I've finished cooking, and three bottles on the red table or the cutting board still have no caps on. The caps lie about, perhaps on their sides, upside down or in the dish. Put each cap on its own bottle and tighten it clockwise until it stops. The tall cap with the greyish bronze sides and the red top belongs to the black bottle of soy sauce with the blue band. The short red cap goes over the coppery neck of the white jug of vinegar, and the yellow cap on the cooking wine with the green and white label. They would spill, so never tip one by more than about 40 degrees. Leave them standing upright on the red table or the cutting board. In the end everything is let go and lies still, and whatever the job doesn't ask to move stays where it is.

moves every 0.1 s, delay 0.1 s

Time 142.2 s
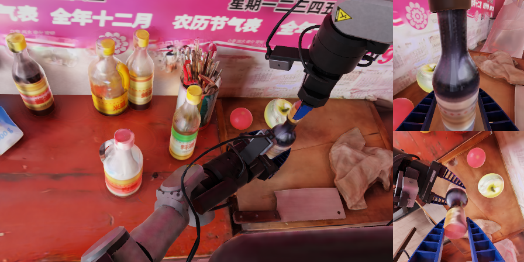C556 R578649364501600500547499588033e619556322 L581682366580512559559500419058e493642277

R500500500500508500490
Re502504501
Re502504501
hold
hold
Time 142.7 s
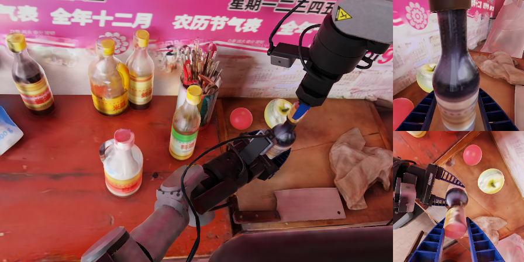C556 R578649364501600500553499585033e620557322 L581682366580512559559500419058e493642276

hold
R499499500500500500538 L500500500500499500531
R499499500500500500538 L500500500500499500531
R500495500500500500531 L496494497500500499525
R500491500500500500511 L494487496500500499507
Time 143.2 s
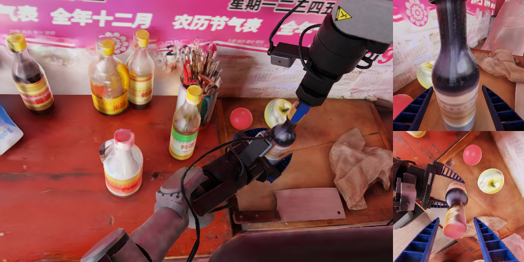C556 R579649364501600500553499585069e620556322 L580682365580512559559500420087e491642275

R499488500 L490489494
R499487500 L491488493
R499487501 L491488494
R499488501 L491488494
R500488501 L491488494
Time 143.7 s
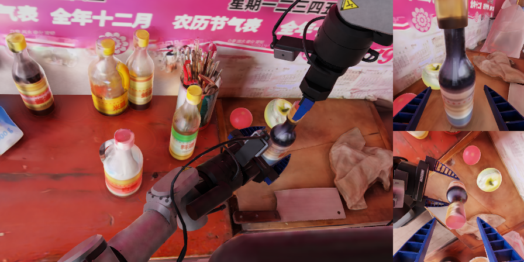C556 R578643364501600500553499585069e620554321 L575678362579513559560500420088e483642273

R500490500 L493490495
R499492500 L496493497
R499494500 L498495499
R500494500 L498495500
R500494500 L499495500
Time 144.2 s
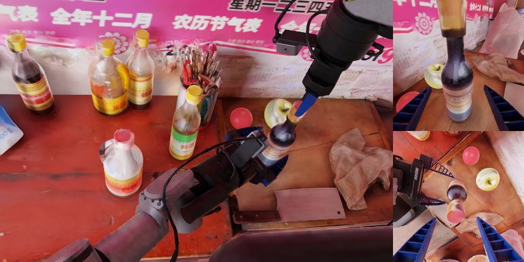C556 R579640364501600500553499585069e620553321 L573675360580513559560500420088e478641271

R500494500 L499495499
R499495500 L499495499
R499495501 L498496500
R499495500 L498496500
R499495500 L498495500
